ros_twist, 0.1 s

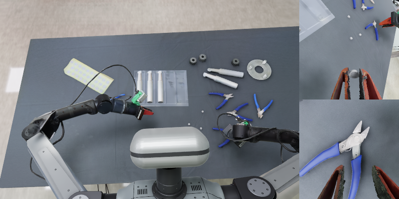R 272 -358 53, 17 -19 -97, -78 -62 -1, 31. L 388 35 166, -1 -82 -57, -72 -39 58, 10. Camera 28 43 1165, 39 -1 -92, -7 -100 -2

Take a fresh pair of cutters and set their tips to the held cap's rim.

right_twist: {linear: {x: 0.000, y: -0.007, z: -0.095}, angular: {x: -0.10, y: 0.00, z: 0.07}}
right_gripper: {position: 0.032}
left_twist: {linear: {x: 0.000, y: 0.000, z: 0.000}, angular: {x: 0.00, y: 0.00, z: 0.00}}
left_gripper: {position: 0.000}
